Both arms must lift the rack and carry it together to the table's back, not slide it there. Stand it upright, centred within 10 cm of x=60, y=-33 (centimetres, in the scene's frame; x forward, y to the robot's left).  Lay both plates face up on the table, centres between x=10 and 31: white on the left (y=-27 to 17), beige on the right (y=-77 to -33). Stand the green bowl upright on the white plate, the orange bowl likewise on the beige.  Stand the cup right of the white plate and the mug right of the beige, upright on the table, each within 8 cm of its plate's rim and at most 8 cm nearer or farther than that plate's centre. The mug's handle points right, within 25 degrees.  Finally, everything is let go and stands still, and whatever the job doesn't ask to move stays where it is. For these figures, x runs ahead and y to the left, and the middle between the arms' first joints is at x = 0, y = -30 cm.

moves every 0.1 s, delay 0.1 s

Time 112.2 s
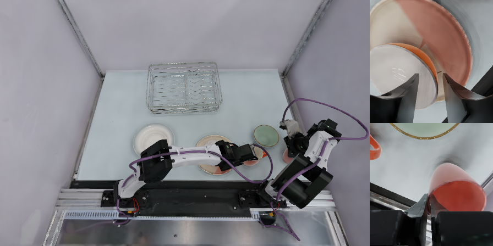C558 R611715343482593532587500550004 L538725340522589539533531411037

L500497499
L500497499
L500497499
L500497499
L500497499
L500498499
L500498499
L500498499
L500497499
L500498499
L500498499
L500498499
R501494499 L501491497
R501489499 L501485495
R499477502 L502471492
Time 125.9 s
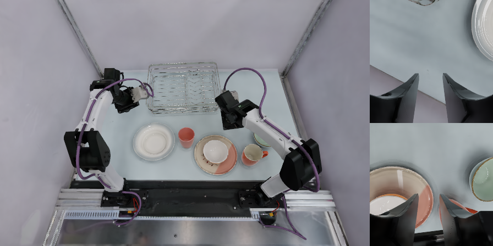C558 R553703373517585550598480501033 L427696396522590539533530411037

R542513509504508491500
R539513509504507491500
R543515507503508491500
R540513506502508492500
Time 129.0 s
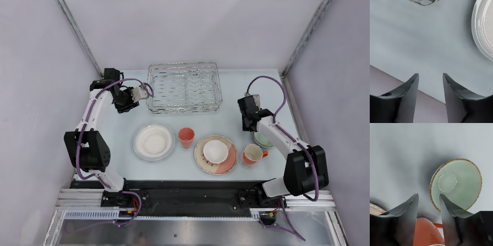C558 R577712377534579552594470484033 L427696396522590539533530411037

R509521500
R507517502
R504514504
R501511506503498502500
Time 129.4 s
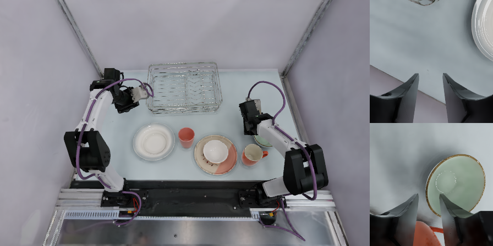C558 R580718375536579549593468483033 L427696396522590539533530411037

R501512505502498502500
R500510504501498502500
R499508505501498502500
R498507505502498503500
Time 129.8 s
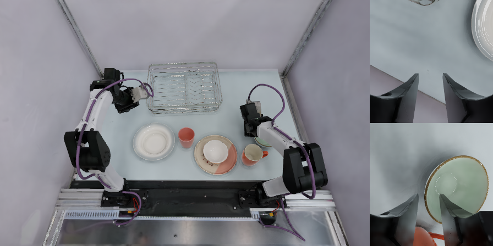C558 R581721375536578550593467484033 L427696396522590539533530411037

R499509503502498503500
R499509502501499503500
R498508503501499503500
R498507504501498503500
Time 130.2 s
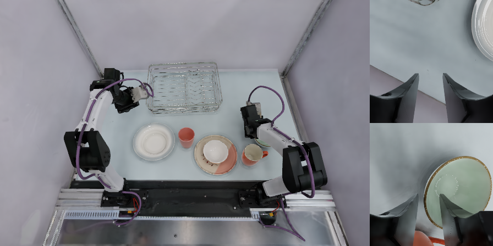C558 R582724375537578551593467484033 L427696396522590539533530411037

R498505504501498503500
R498503503501498503500
R496501503501499503500
R495501503501499504500
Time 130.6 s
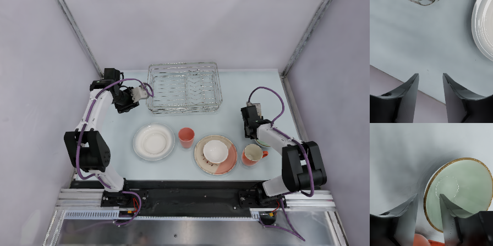C558 R583725376537578551593467484033 L427696396522590539533530411037

R496501502500499503500
R496501502500499503500
R496501502500499503467
R497500502500499502467
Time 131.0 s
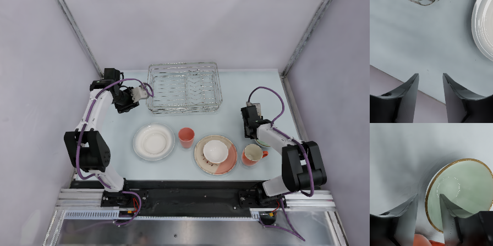C558 R582725376535578551594468484021 L427696396522590539533530411037

R498500502501499502479
hold
hold
hold
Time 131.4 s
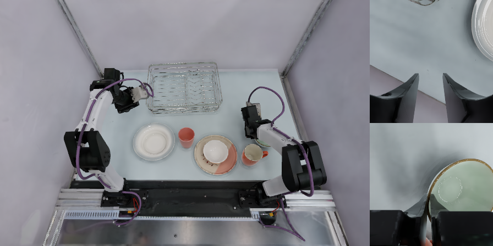C558 R582725376534579551594469485004 L427696396522590539533530411037

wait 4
R499493500
R500487500
R495477501
R489467502501498500497
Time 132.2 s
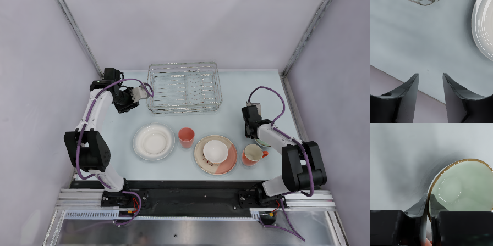C558 R582725376533579552594470485004 L427696396522590539533530411037

R477457504501495499497
R467448508503492498497
R453442508503487498497
R448440506502485497497
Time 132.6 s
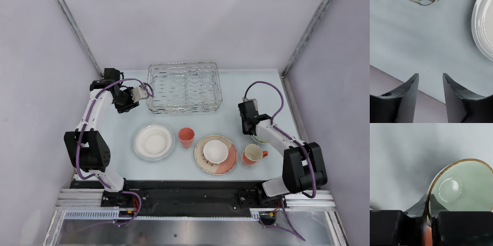C558 R574718378528580553596472492004 L427696396522590539533530411037

R445441503501483497497
R445444501500483496497
R452458498499485495497
R458469495497486494497
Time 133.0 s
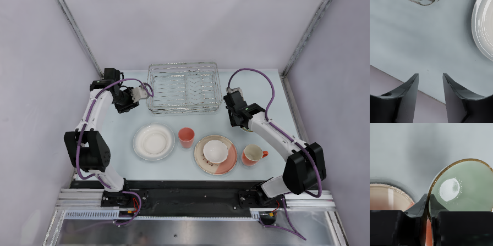C558 R554701381515578561596475510004 L427696396522590539533530411037

R463475493497488494497
R475480494498491494497
R472479496500491495497
R469479496501490496497
